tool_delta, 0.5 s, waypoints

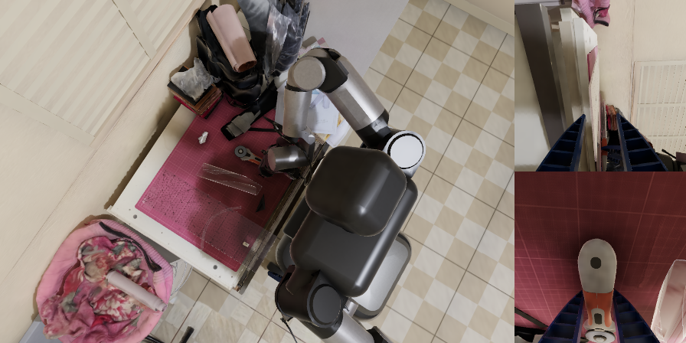R 19 1184 242, -26 96 12, -46 -1 -89, 29. L 53 1185 -161, -87 0 49, 0 -100 0, 36. Camera 1205, 0 99 17, 100 0 0

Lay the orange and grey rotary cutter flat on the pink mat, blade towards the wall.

R500498500501500500512 L500500499501499500501
